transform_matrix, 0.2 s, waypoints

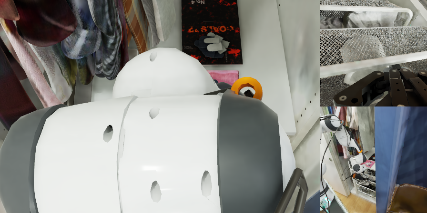R 464 139 -66, 43 54 -73, -51 81 29, 0. Camera 149 61 869, 41 15 -90, 31 -95 -2
matrix: -0.743 -0.513 0.430 0.464 -0.245 0.806 0.538 0.139 -0.622 0.295 -0.725 -0.066; gripper: 0.000

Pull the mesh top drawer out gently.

matrix: -0.859 -0.442 0.259 0.407 -0.282 0.830 0.481 0.121 -0.428 0.340 -0.838 -0.066
